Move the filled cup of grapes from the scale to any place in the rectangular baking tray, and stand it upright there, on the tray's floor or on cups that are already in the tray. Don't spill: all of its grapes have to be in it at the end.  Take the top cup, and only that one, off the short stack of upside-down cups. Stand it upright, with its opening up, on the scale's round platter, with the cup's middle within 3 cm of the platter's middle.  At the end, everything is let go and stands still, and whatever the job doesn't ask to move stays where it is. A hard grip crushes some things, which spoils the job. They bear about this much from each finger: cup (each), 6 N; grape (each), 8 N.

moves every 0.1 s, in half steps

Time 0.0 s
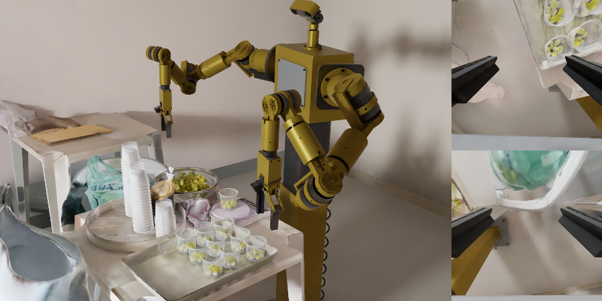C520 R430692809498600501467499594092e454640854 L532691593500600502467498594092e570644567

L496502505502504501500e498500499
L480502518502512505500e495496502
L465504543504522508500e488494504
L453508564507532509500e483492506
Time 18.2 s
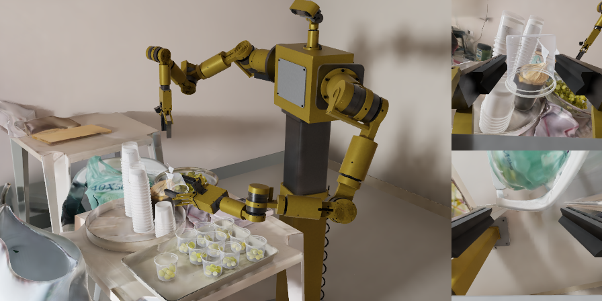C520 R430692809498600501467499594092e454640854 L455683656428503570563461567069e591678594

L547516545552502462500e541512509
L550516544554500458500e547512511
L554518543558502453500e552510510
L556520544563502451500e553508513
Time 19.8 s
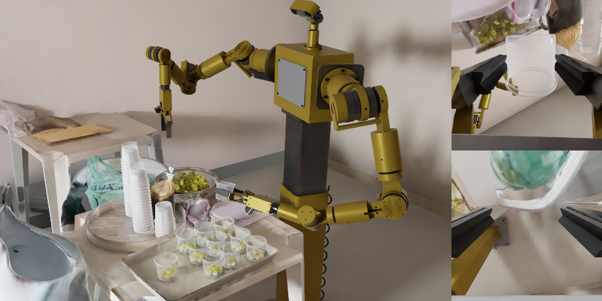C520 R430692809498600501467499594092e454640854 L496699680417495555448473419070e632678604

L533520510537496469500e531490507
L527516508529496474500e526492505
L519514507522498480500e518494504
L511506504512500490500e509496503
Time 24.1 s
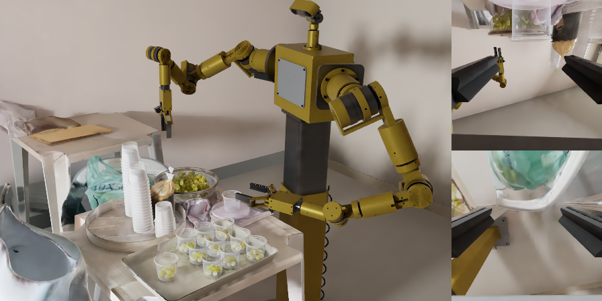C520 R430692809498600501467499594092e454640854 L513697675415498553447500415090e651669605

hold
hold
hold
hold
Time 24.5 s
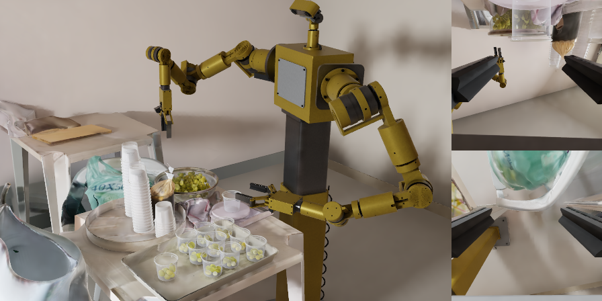C520 R430692809498600501467499594092e454640854 L513697675415498553447500415090e651669605

hold
hold
hold
hold
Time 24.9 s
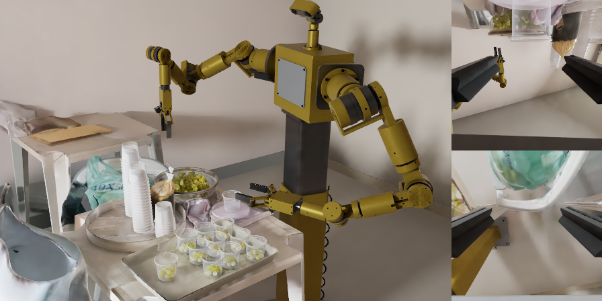C520 R430692809498600501467499594092e454640854 L513697675415498553447500415090e651669605

done
